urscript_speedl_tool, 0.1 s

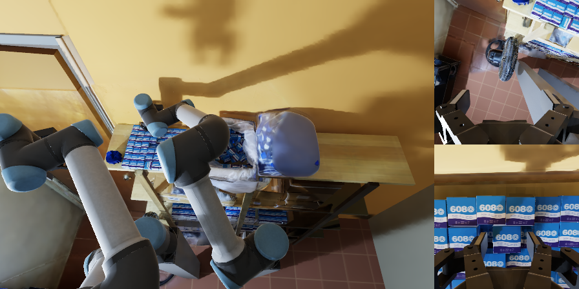R -316 1098 720, 1 100 9, 100 0 -7, 48. L -517 772 341, 0 100 3, 96 0 28, 85. Camera 1126, 0 86 51, 100 0 0

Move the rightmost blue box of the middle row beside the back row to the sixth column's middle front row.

speedl(in_tool([0.000, 0.000, 0.000, 0.00, 0.00, 0.00]), a=5) # right
rq_move(110) # right
speedl(in_tool([0.000, 0.000, 0.000, 0.00, 0.00, 0.00]), a=5) # left
rq_move(0) # left
